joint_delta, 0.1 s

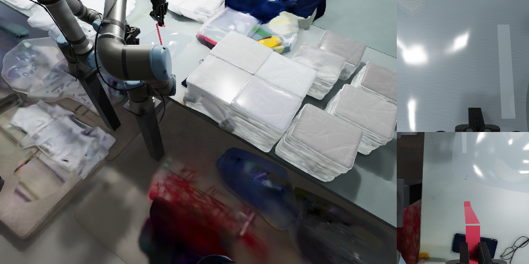R joints -54 -58 -108 -105 89 -60, 285 -210 1099, 0 0 -100, 99 10 0, 13. L joints -88 -84 -152 -31 71 85, 293 40 764, 4 -34 -94, -99 -11 0, 0. Camera -503 -935 1834, 43 25 -87, 56 -83 4

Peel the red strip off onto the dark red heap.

R496499502499499496487
